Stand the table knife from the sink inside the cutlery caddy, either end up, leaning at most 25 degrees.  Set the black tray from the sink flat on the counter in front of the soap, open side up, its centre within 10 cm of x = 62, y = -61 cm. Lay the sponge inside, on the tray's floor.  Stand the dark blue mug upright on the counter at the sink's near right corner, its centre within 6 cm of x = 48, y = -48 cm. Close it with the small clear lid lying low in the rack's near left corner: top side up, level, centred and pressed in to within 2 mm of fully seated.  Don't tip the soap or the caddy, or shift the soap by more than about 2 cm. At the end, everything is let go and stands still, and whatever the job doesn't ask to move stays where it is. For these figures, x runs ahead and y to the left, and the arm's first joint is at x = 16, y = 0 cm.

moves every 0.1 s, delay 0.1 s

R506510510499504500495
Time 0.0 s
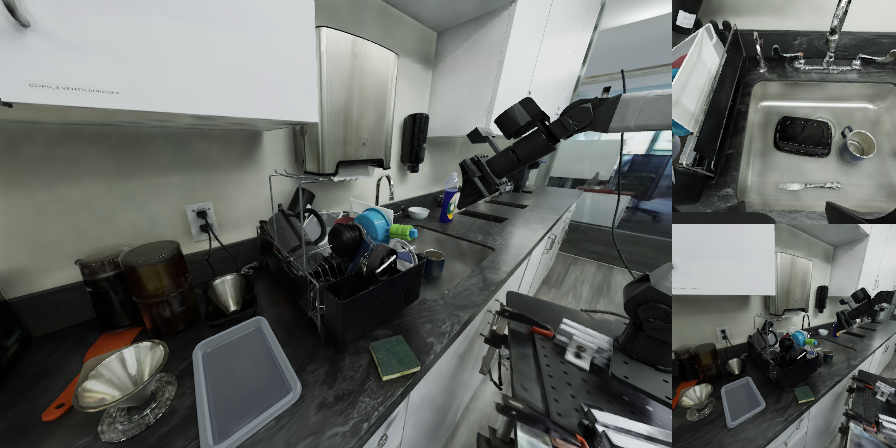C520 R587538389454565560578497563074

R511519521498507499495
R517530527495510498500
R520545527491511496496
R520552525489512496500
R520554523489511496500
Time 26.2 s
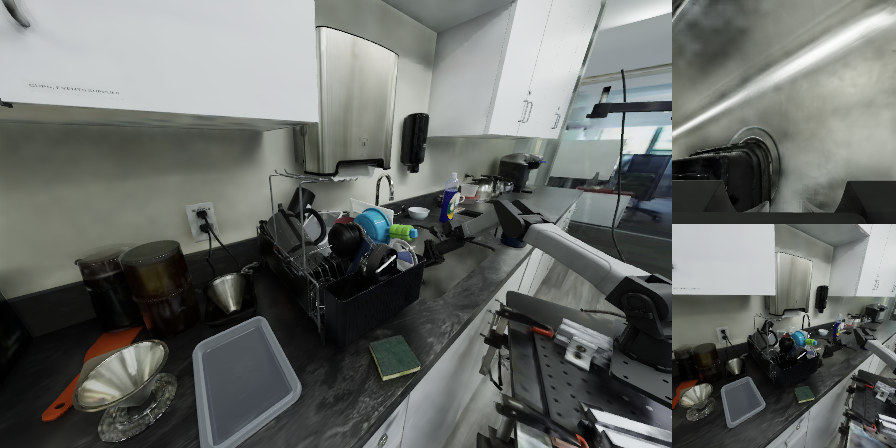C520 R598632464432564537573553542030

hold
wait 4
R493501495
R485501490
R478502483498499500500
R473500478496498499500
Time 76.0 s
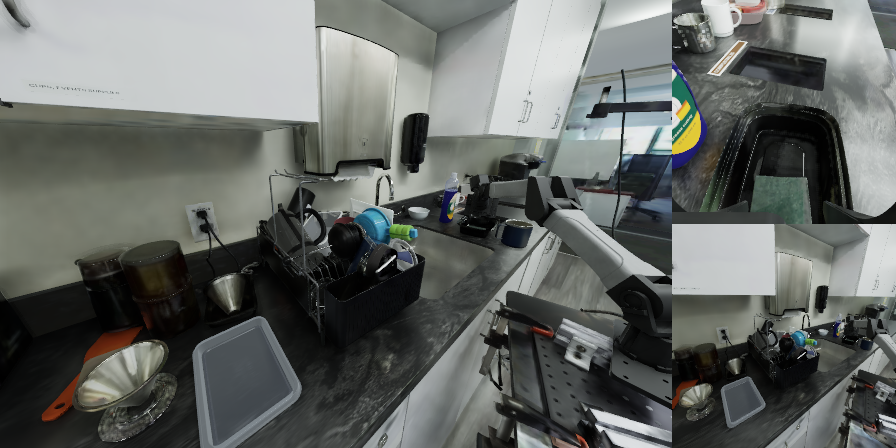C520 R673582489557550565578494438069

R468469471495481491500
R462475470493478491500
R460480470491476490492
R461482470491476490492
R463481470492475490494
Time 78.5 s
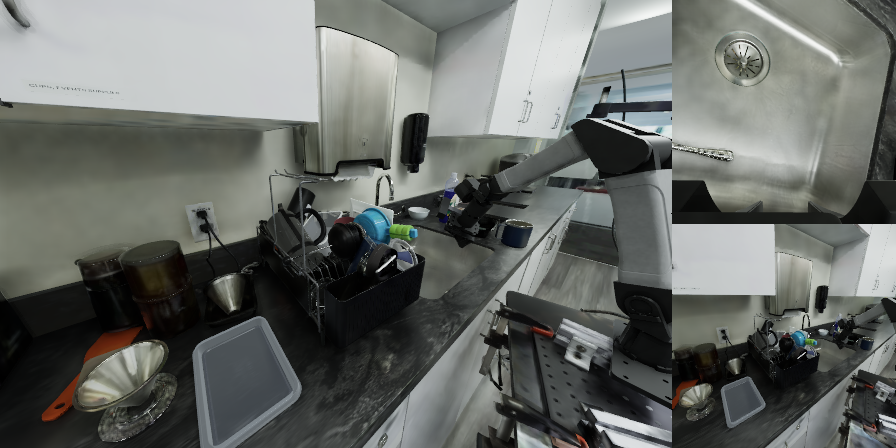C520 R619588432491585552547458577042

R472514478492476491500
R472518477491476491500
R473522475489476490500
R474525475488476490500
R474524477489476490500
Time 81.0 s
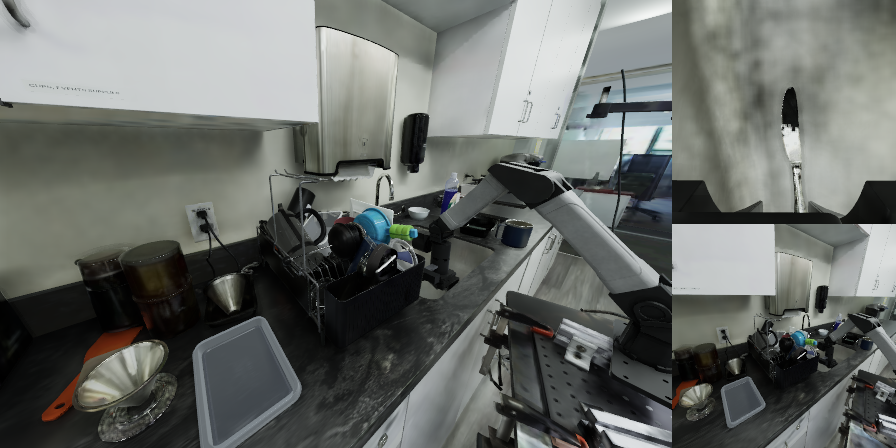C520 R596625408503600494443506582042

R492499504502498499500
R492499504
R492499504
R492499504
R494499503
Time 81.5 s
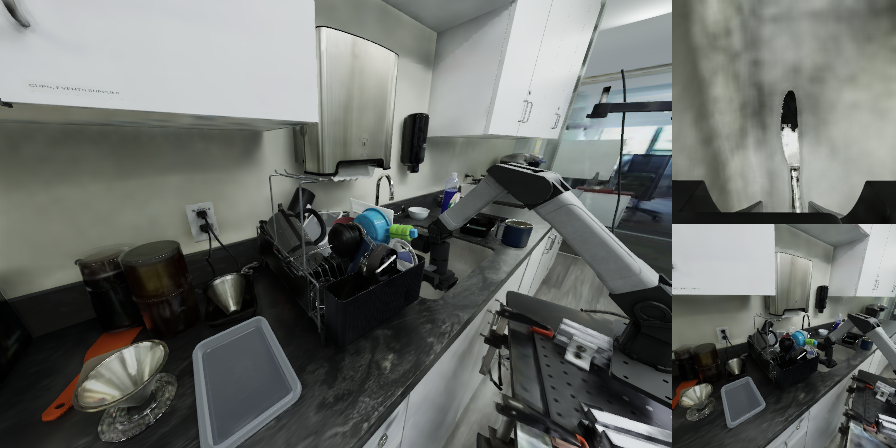C520 R594625408503600495441506581042

R498499502
hold
R502500501
hold
hold
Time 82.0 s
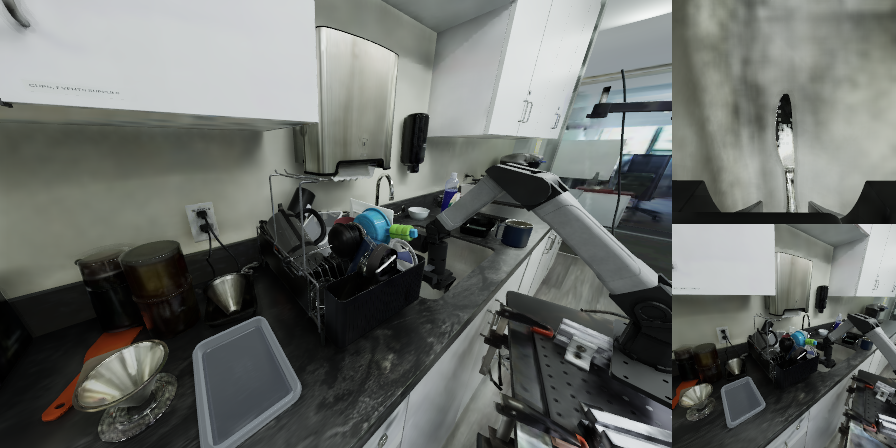C520 R593625409503600495441506580042

hold
hold
R500503500
R500506500500499500500
R500509500
R500509501500498500500
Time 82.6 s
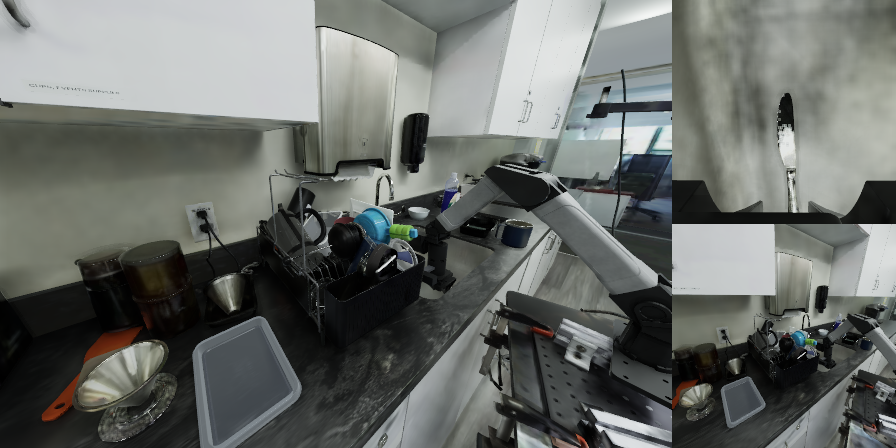C520 R594625408504600495441506580042

R499509502
R498508503501497501500
R498509503500497501500
R499509503500497501500
R499509503501497501500
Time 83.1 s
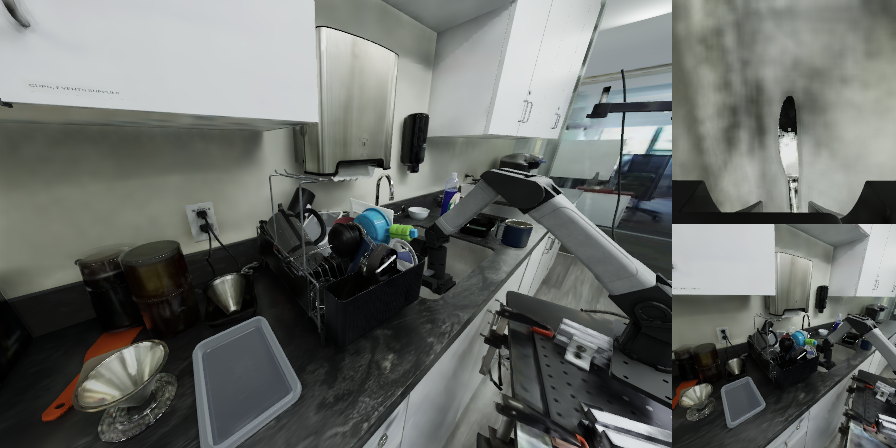C520 R594629408505600494440508580042

R498508503501496501500
R499508503501496501500
R500509502500497501500
R500510501
R500510501
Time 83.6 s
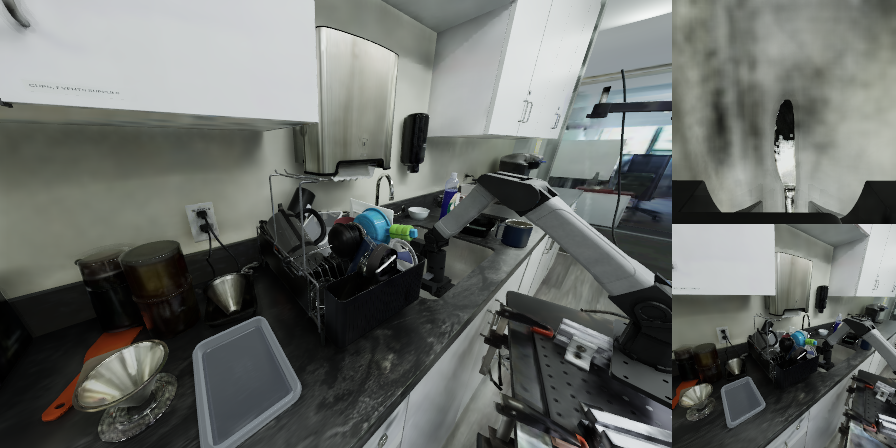C520 R594633408505600495439507579042

R500509502
R500509502
R499509502
R499508502
R499508503
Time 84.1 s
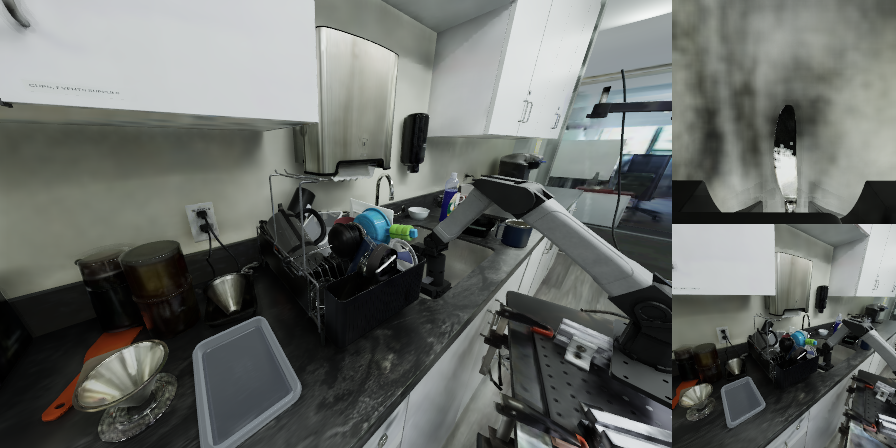C520 R594636408505600494439507579042

R499508503
R499508503
R499509503
R500500500500500500500
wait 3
R500501501500500500460
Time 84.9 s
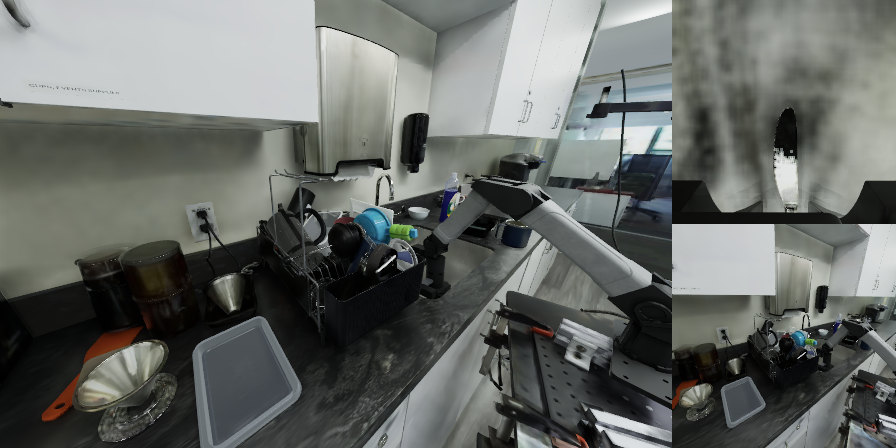C520 R594637408505600494439508579042

R500501501500500500460
R500500500500500500472
R500500500500500500486
R500500500500500500486
R500500500500500500486
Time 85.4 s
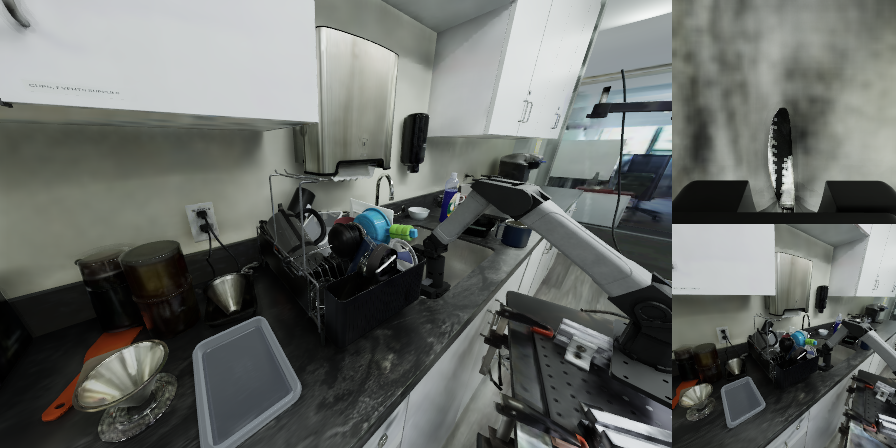C520 R594638408505600494439508579014

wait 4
R502482499500501503490
R505464499500502506490
R504444497500504511490
R501427499501505515490
R497419500501507520490
R496419495500507522490
R496423487498507523490
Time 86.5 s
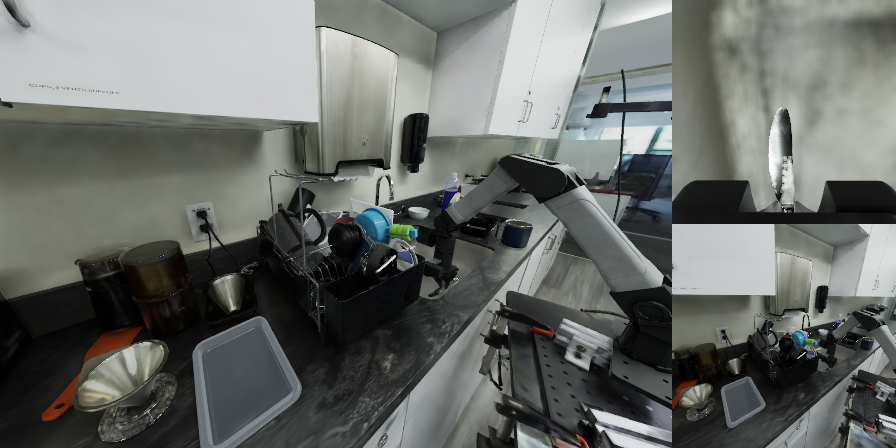C520 R595617408494600494443501582014

R495425483498507523490
R491429477498508524490
R488432472498508524490
R483439462497509525490
R479444454496509525490
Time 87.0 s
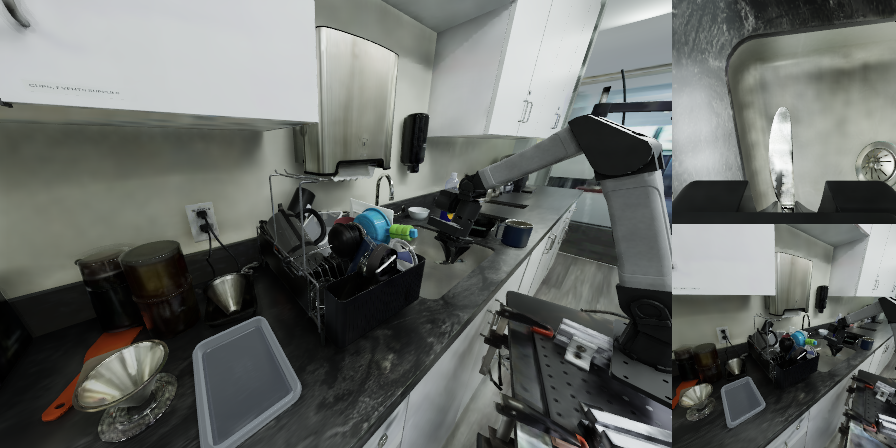C520 R593591403470595496451489586014

R475449446494509524490
R470451443495509524490
R466453439495509525490
R468454437493509525490
R471455436491510524490
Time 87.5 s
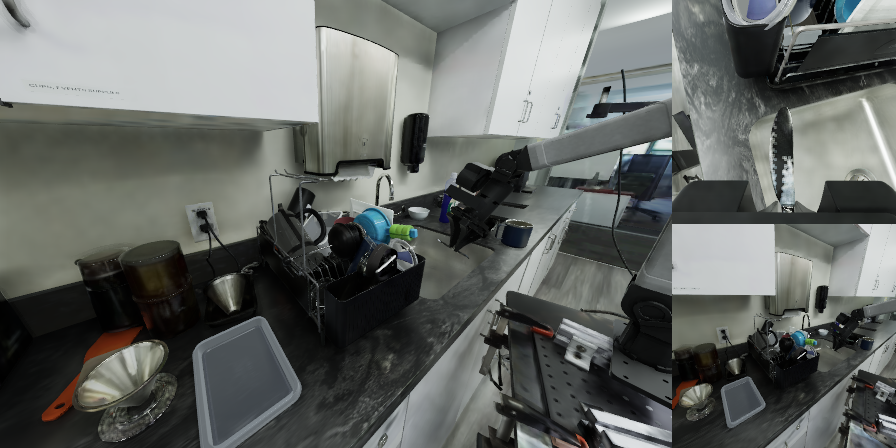C520 R584570387444583501465475590014

R473457437491510523490
R472460437490510522490
R472463439489510521490
R475473449489510517490
R480482460489511513490
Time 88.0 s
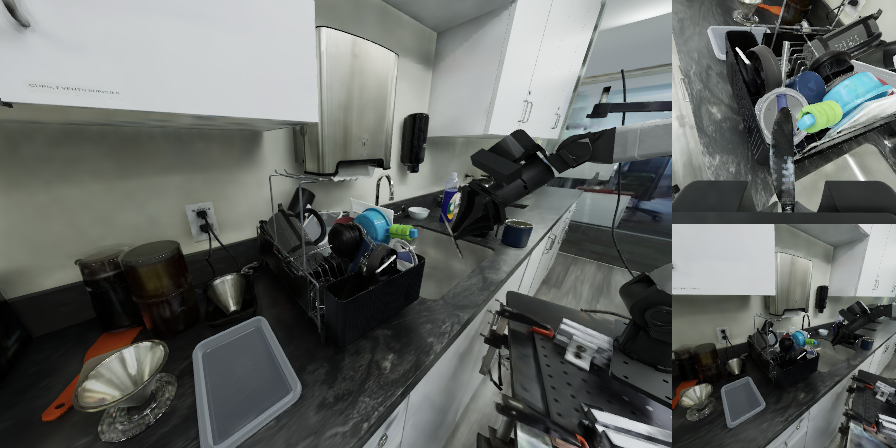C520 R567548362419558505483467593014

R483487468490512511490
R492494479492510507490
R490492481494510508490
R485490481496510510490
R480487476496509511490
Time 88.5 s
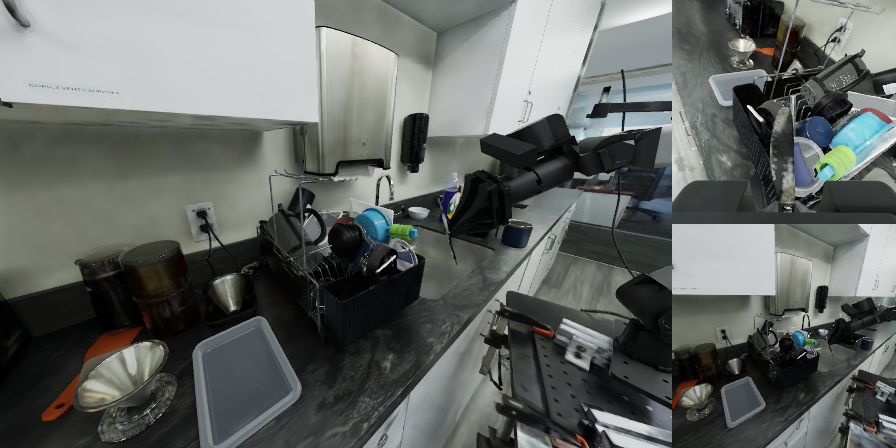C520 R556541350411545509495472596014

R489492483496508508490
R488492486496509508490
R484492485497509509490
R478490479497509510490
R486498486497508506490
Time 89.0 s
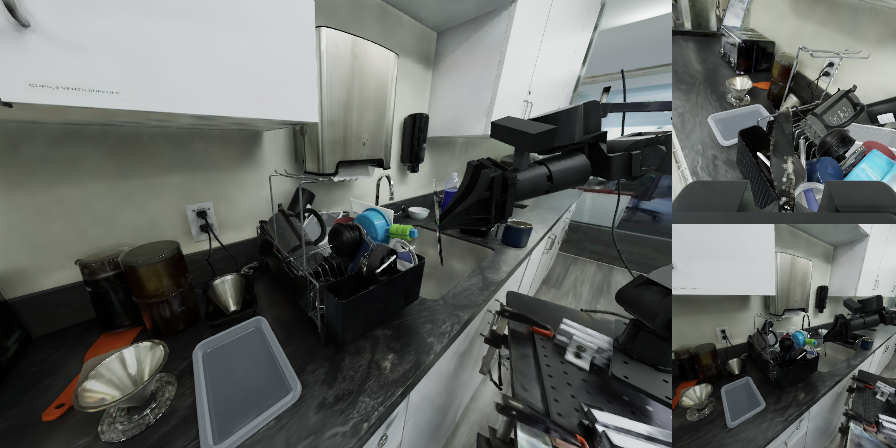C520 R545533340405530512504473596014

R485497488497509507490
R482490488497510510490
R477487481497509511490
R485492488498508507490
R482487491498508509490
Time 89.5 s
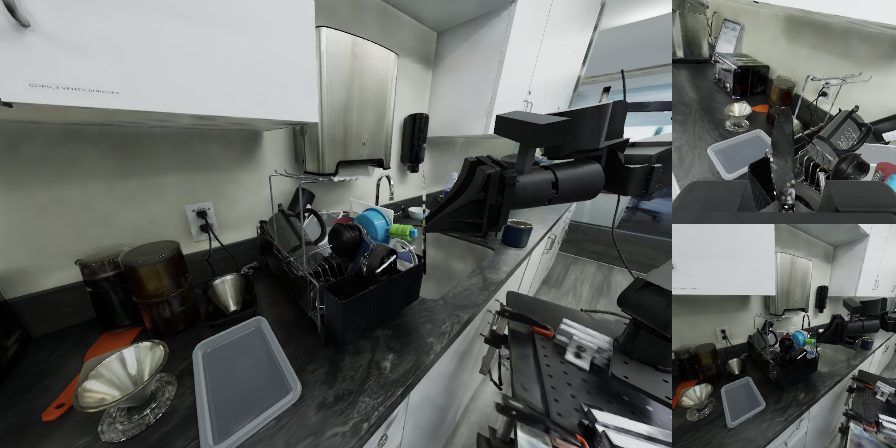C520 R535531331403519518513476596014

R477477490498508513490
R473473486498507513490
R469478490498507511490
R465480496498507511490
R474484501499506508490
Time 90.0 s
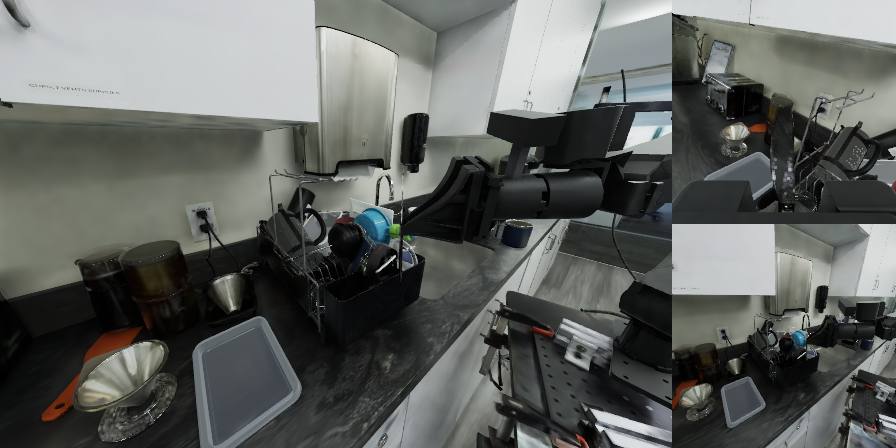C520 R523527325403507524522480595014

R474487502499504506490
R472485502499503507490
R474483502499502508490
R478486502499501506490
R481487503499501505490
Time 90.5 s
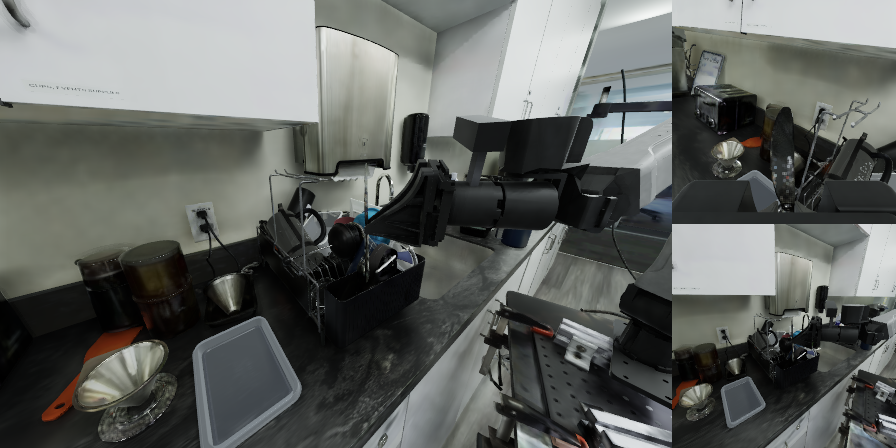C520 R510528325404503528527481594014

R481485503499501506490
R485485502499501506490
R488486503499501505490
R491486503499501505490
R494488503499501505490
